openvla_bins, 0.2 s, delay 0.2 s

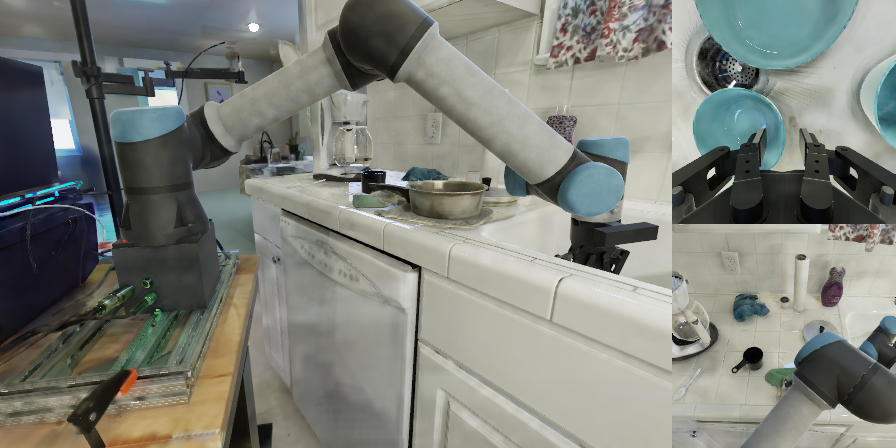R 512 135 667, 12 95 28, -99 13 -1, 34. Camera 184, -2 -96 -28

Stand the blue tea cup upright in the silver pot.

128 130 129 128 128 128 0
